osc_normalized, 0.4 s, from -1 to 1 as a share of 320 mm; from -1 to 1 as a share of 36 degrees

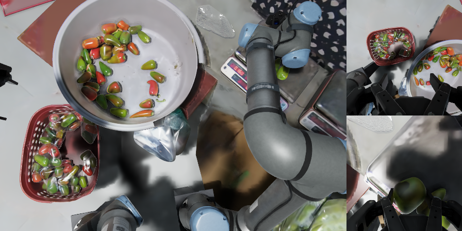R 596 -592 343, 0 1 -100, -7 -100 -1, 65. L 446 282 650, 3 -2 -100, 93 -36 3, 88. Camera 240 -53 1290, 16 -12 -98, -16 -98 9

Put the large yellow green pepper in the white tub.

[0.000, 0.000, 0.048, 0.000, 0.000, 0.000, 0.44, 0.000, 0.000, 0.000, 0.000, 0.000, 0.000, -0.99]
